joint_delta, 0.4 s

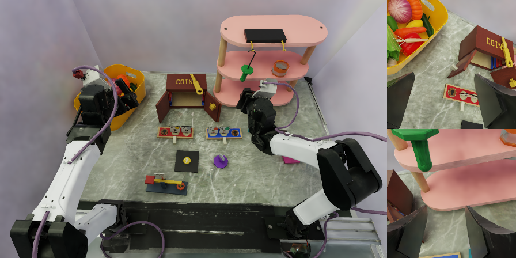R joints 27 91 45 42 30 10, 442 -164 200, 100 -5 -7, -6 -99 -13, 54. L joints -1 59 52 -12 -4 -24, 356 299 264, 94 5 -33, 18 -91 37, 85. Camera -144 44 846, 55 1 -83, 2 -100 1

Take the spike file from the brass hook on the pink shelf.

R504568484764465434503
